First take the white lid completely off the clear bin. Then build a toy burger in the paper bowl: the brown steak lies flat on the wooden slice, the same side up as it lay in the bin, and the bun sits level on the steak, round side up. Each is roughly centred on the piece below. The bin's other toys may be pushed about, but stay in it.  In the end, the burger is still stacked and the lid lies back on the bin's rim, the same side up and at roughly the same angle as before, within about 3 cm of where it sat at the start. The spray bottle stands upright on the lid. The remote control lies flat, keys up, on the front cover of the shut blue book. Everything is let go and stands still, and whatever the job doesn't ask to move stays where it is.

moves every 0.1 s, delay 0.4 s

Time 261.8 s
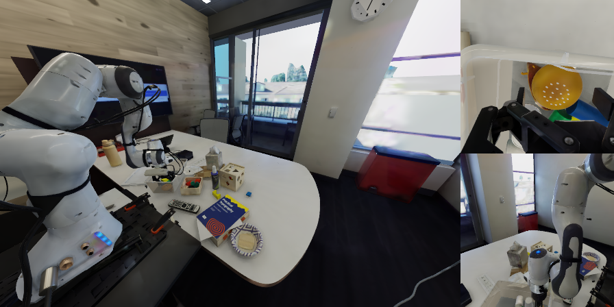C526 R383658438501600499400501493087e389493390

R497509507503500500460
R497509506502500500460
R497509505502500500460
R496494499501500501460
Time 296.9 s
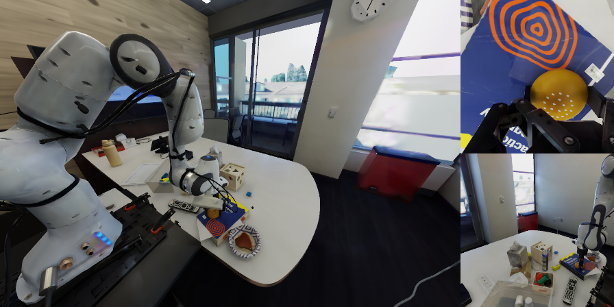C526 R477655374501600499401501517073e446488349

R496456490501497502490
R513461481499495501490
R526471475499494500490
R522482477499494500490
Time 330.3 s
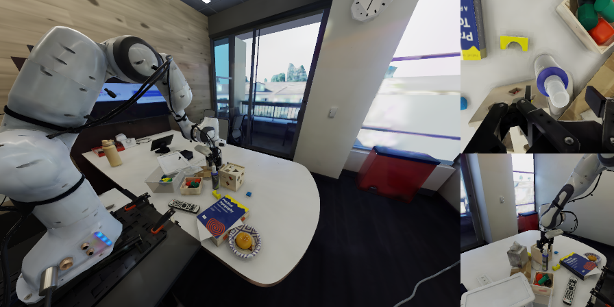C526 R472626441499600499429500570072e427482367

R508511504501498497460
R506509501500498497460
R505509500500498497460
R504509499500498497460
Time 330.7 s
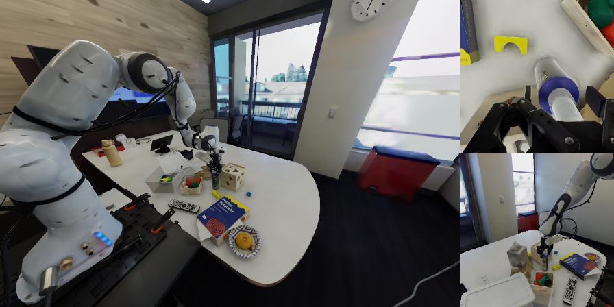C526 R472636441500600500429500570071e430488371

R504509499500498498460
R498497494500499500460
R492484489500499503460
R491463489500499503490
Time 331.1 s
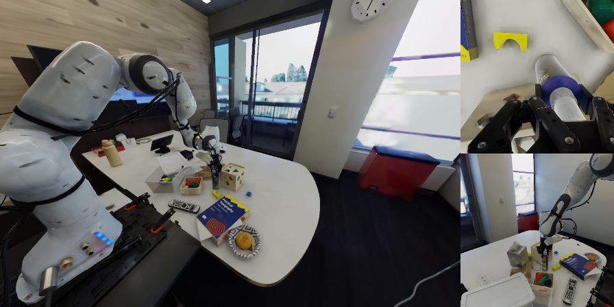C526 R473636442500600500429500570050e430489371

R491442489500499503490
R486423494500500502490
R480411497
R479428496
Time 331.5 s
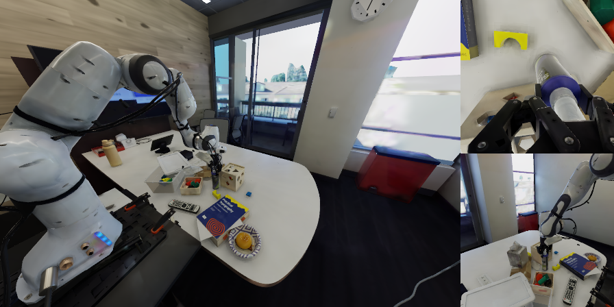C526 R473636442501600500428501569050e430489371

R472439497
R467450498
R460458503
R454460507500501502490
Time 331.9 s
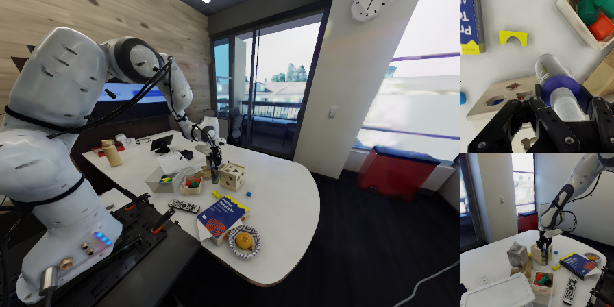C526 R472620444501600500428501569050e426480366

R453463508
R451467510499501501490
R450471510
R455475509499500500490
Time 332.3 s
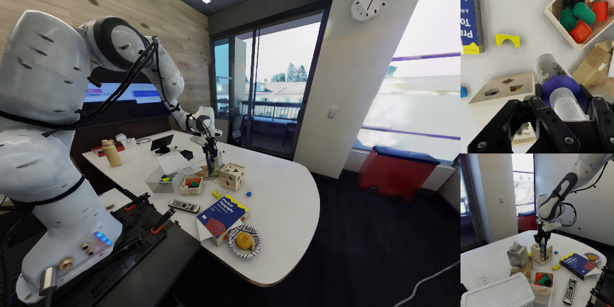C526 R465609446501600500428501569050e420473362

R456479512
R458481514
R460482516
R460484518
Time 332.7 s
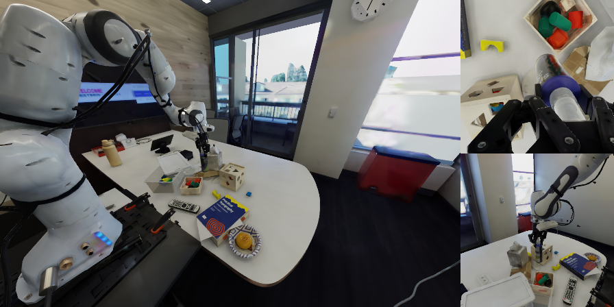C526 R453603452501600500428501569049e414470362

R460485520
R459487521
R458488521
R458489521
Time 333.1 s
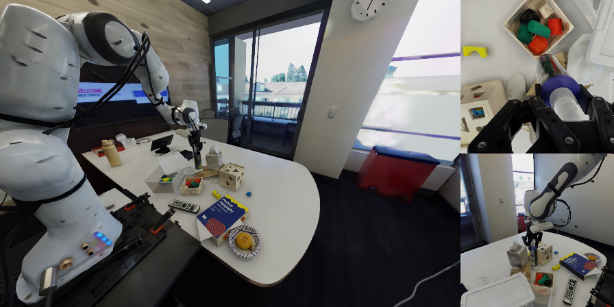C526 R440602458501600500428501569049e410469364

R460489520
R460488520
R459487520
R460487520
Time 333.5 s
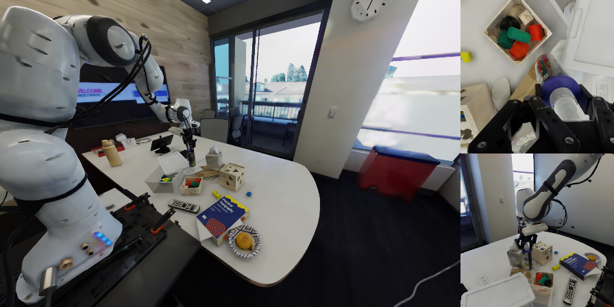C526 R427600465501600500428501569049e406470367

R459487521
R459488521
R460488521
R459490521
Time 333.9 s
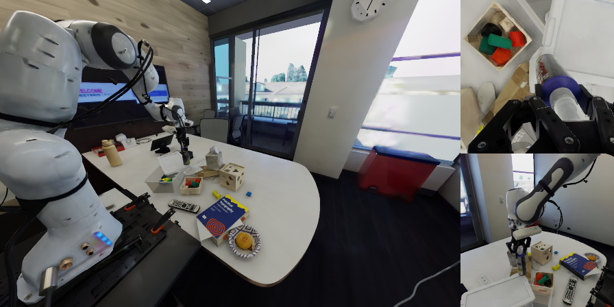C526 R414599471501600500428501569049e403471370

R458490522
R459491521
R461497523500500500490
R465502522
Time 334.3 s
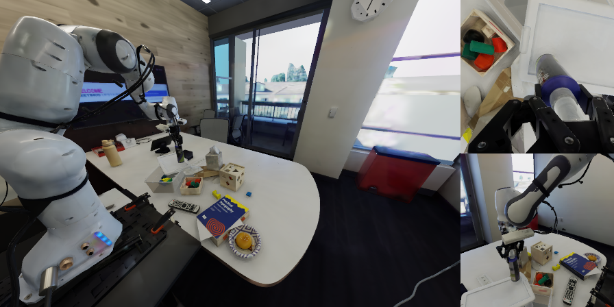C526 R401598477501600500428501569049e399473373

R470505521501500500490
R481502515
R492505510
R500506506501500499490
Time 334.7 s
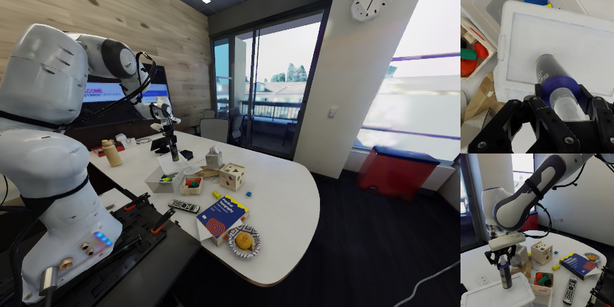C526 R389599483501600500428501569049e395476377

R503503504
R502503504
R500502504
R500501504
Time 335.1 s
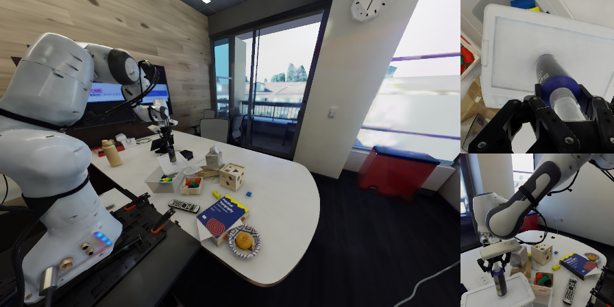C526 R383603486501600500428501569049e393480381

R499500504
R499502503
R499503502
R498502500500500501490
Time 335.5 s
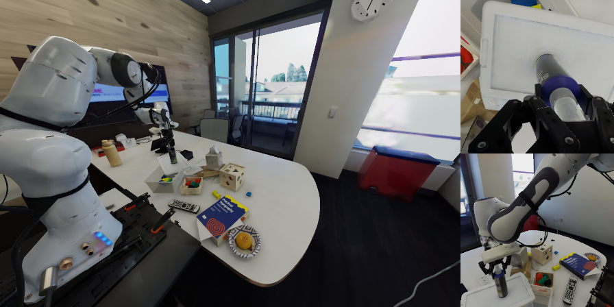C526 R383606486502600500428501569049e394482382

R498500498
R498500497
R497499496
R497499496
R497499496
R497499496
R497499496
R497499496
R497499496
R498499496
R498499496
R498499497
R498499497
R499499498
R499499498
hold
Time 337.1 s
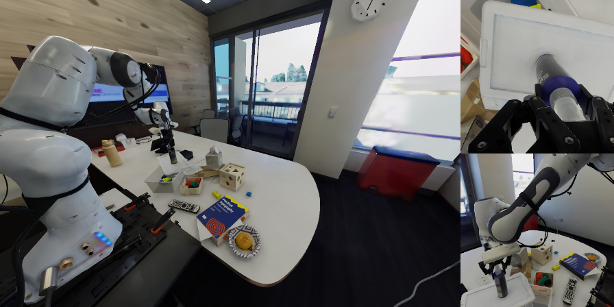C526 R383606486502600501428501569049e394482382

hold
hold
hold
hold
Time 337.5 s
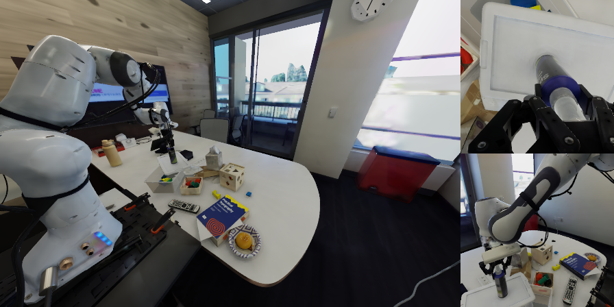C526 R383606486501600501428501569049e394481382

R500499500499499501522
R500500500499499501522
R500500500499499500522
R501499501500499500517
R501489498499499501508
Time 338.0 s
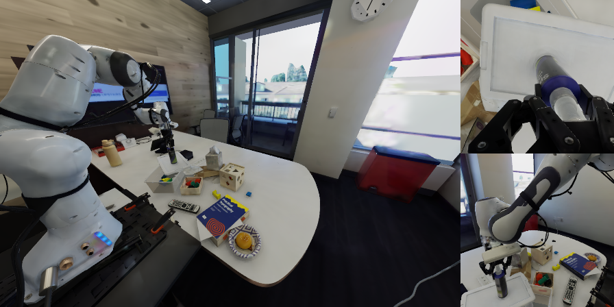C526 R383606486501600501428500570049e394481382

R500480495
R501459497
R502441500
R503430502500502500500
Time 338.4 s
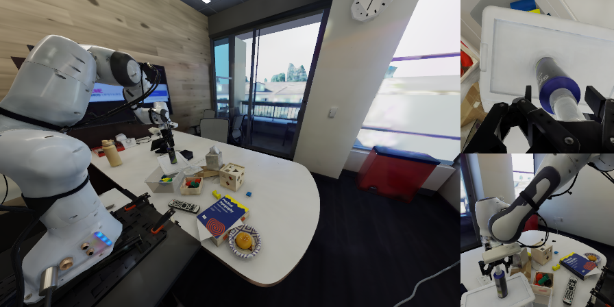C526 R382606485500600500428500569072e394481381

R503425504501504500500
R510442491502509499500
R518461478502514498500
R517482478502513498500
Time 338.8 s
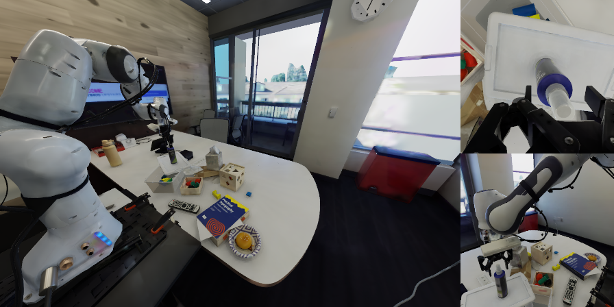C526 R382597484498600498428500569071e394477378

R520498470501515498500
R521507466501516498500
R522511465502517498500
R523513463503516498500
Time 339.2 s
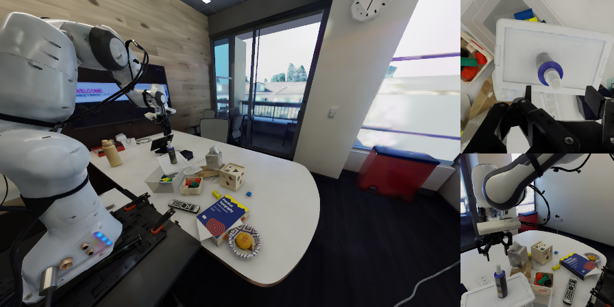C526 R383580482498600500433499574071e393470371

R523514462503516499500
R522513463503515499500
R522514463503515498500
R522515464503515498500
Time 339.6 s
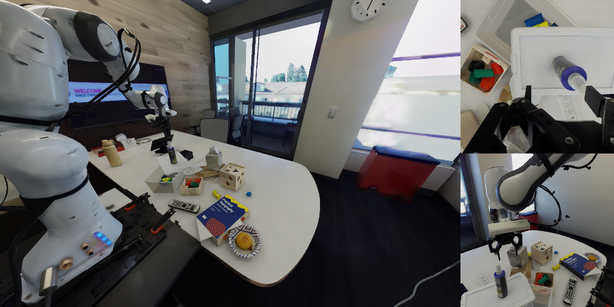C526 R388583472499600498442501582071e393466365

R521514466504514498500
R521514466504514498500
R521515466504515498500
R520514467503514499500
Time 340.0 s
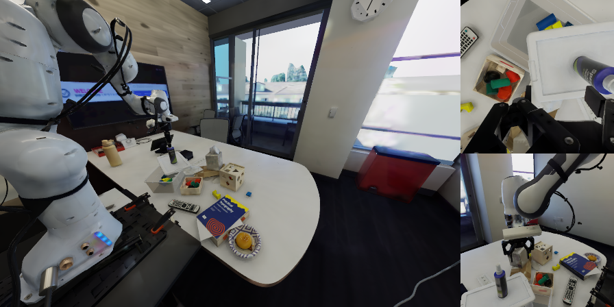C526 R394590461498600498453501588071e393462360

R520514467503514499500
R521514468503514498500
R521513469503514498500
R521514469503513497500
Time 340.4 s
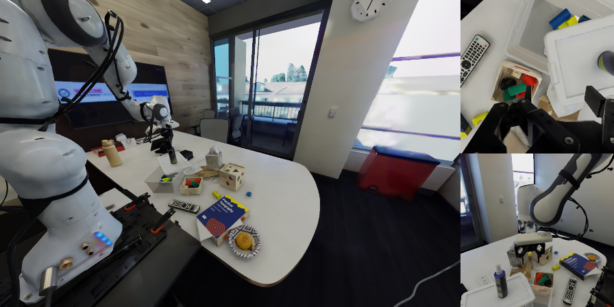C526 R400597449499600498464501593071e394460356

R522514469504513497500
R522514470504512497500
R523517470503512497500
R522519471503512498500
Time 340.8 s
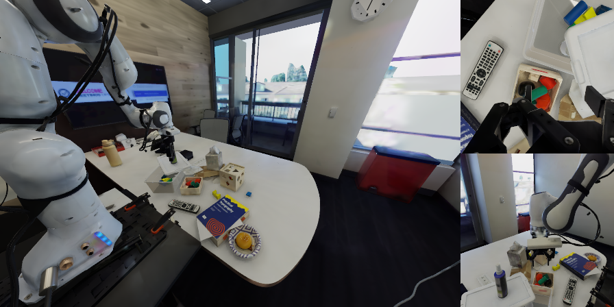C526 R405604438499600498476502597071e394459354

R522521473502512498500
R522522472502513498500
R522523472502513498500
R521522473503512498500
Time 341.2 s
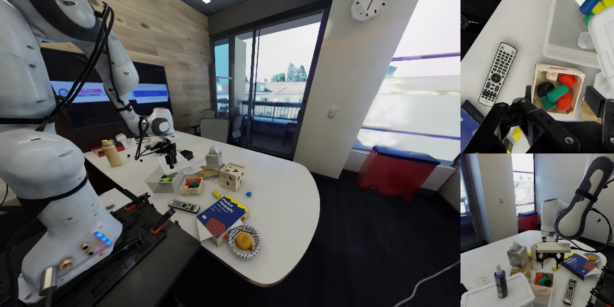C526 R411611427499600498487502599071e396459352

R521523473503512498500
R521524473502512498500
R520523474502512498500
R520525475502513498500
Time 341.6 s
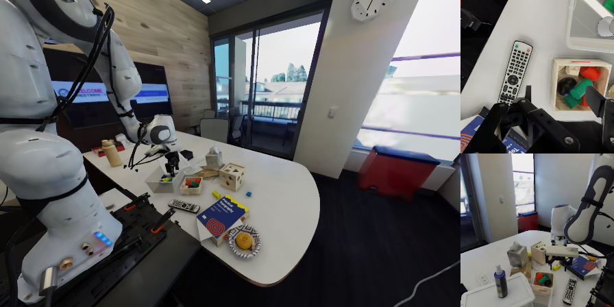C526 R416618416499600498499502600071e398459353

R520526476502513498500
R519526477502513499500
R514520487502509499500
R513519492502508499500
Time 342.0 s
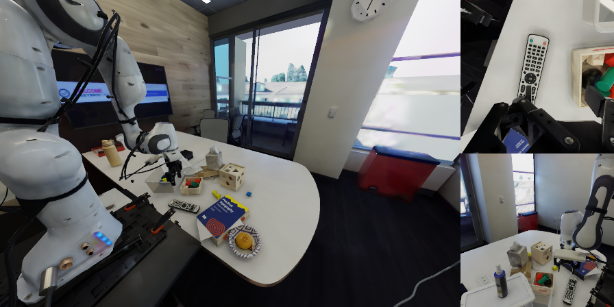C526 R421625405499600498511502599071e402461355

R512517497502508498500
R512517499502508498500
R510515501502506498500
R509514505502505498500
